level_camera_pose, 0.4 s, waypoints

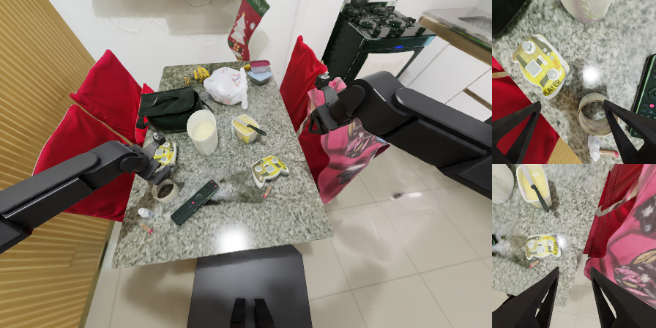R 219 347 339, -12 93 35, 91 -4 41, 49. L -317 488 277, 2 94 33, 83 17 -53, 99. Base. Camera 581, 0 86 52, 100 0 0
R555587335488593535591496541049 L421622319502594533583517447099 B500500500

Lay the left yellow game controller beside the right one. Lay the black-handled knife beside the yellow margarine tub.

R529597355494599511571496570036 L419620329486591539596522483100
